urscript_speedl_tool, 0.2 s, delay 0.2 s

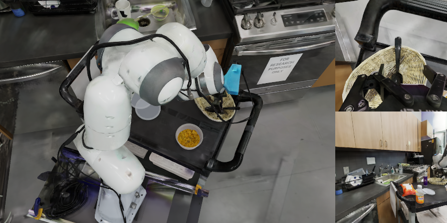R 249 991 617, 40 91 -10, -23 -1 -97, 88. Camera 1078, 0 86 51, 100 0 0

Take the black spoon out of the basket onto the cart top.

speedl(in_tool([0.001, 0.002, 0.001, -0.01, 0.00, 0.00]), a=5)
rq_move(2)
